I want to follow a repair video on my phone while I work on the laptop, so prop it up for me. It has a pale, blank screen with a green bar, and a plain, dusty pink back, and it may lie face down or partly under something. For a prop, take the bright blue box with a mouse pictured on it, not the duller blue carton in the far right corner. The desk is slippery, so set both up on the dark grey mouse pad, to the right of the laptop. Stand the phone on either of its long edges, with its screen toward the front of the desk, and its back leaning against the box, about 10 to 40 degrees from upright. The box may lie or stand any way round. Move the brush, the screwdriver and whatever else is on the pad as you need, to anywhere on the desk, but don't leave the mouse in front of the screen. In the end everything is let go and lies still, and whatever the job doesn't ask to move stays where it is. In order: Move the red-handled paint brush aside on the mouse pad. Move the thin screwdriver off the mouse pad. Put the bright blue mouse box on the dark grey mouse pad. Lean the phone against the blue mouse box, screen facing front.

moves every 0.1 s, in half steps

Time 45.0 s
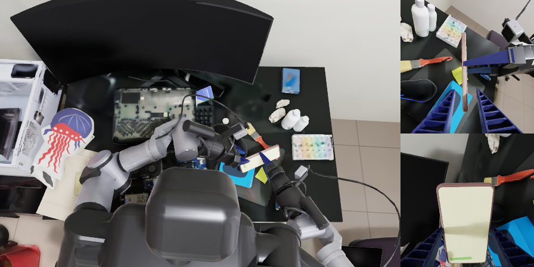C571 R560763316471540587528591468077e603696204 L546753315578562498529461412037e433724295

hold
hold
hold
hold
hold
hold
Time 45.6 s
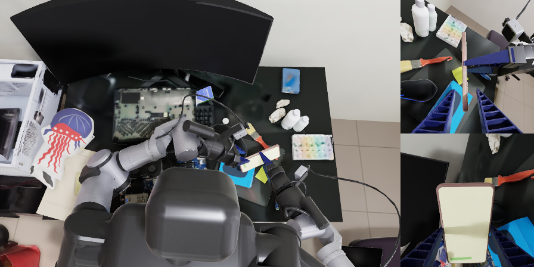C571 R560763317471539587528591468077e603696204 L546753315578562498529461412037e433724296

L508506501
L514512505
L518514501
L516512501
L516510499
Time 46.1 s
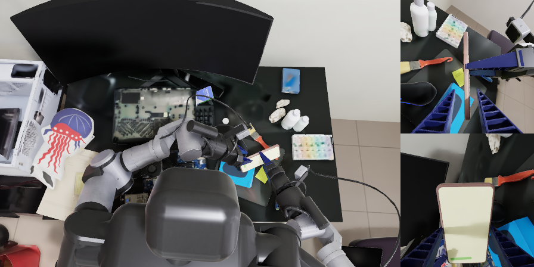C571 R560763317471539587528591468077e603696204 L549756316578562498529461413037e435724296

L510506499e501488510
L508504497e497486512
L506508500
L510508499
L512506499
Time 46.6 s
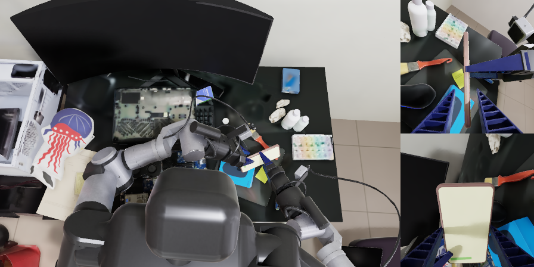C571 R560763317471539587528591468077e603696204 L551758316578562498529461413037e436722297

L510504499
L504502498498500500463e499492508
L502500498500500500463e497492508
L500500502502500500477
L500500500500500500494
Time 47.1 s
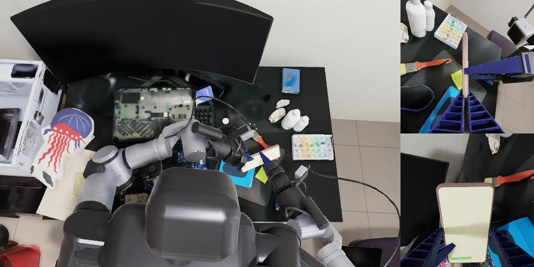C571 R560763317471539587528591468077e603696204 L552758315578562498529461413007e436721298

L500500500500500500494
L500500502500500500494
hold
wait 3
R498500500500500500523
R498500500500500500523
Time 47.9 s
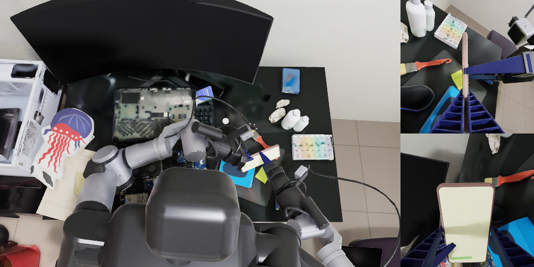C571 R560762317471539587528591469087e603696204 L552758316578562498529461413007e436721298

R500500500500500500519
L502496496
L502498498
L500498498
hold
R505496484
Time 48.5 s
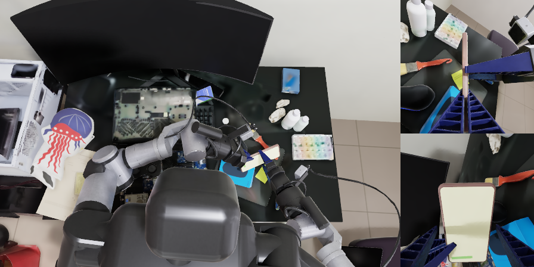C571 R560762317471539587528591469098e603696204 L552758316578562498529461413007e436721298

R510488469
R517480453 L491508491500510502494
R524474444 L481514483502518504494
R539474449 L469526478505526508494
R549474459 L464530470505534510494
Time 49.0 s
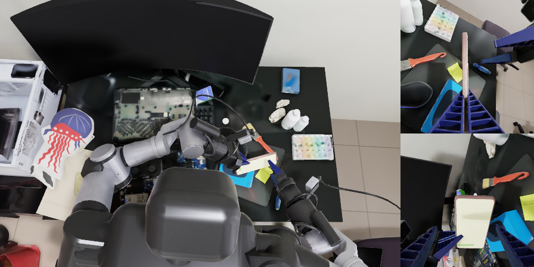C571 R567756306471539588527591469098e608675208 L547761311575565487515463408007e435720299

R554478474 L462534468503536512494e497478516
R555482482 L462532470503536512494
R547486489 L460534471505536512494
R538490492 L460534471505536510494
R530490494 L462534468505536510494
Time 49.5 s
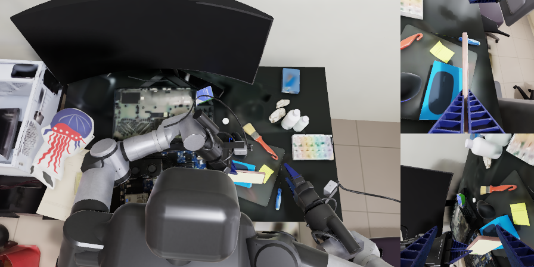C571 R579751302471539588528591469098e610662215 L537769303561572466487467406007e436716302

R528490494 L464534468503536510494
R516496495 L479520481500520506494
R506500498 L488526493500506504494
L490532495
L490536493500504502494
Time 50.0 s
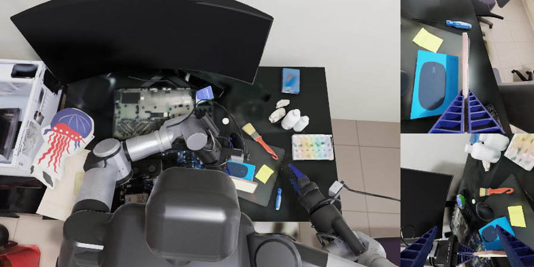C571 R581751301472539587528591468098e610660216 L532776299553575460475468409007e438716302

L496530496
L500524500
L500520500
L500514500
L500512500
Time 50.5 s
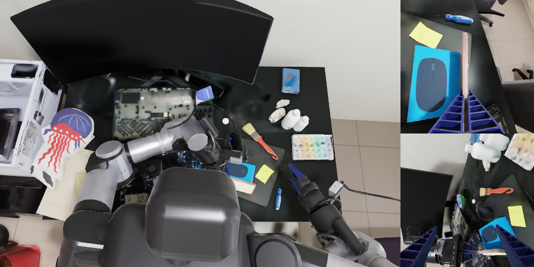C571 R581751301471539587528591469098e610660216 L532781299553575459475468409007e439718301

L500514500e500494504
L500514500e500494504
L496514504
L498512504
L500508500
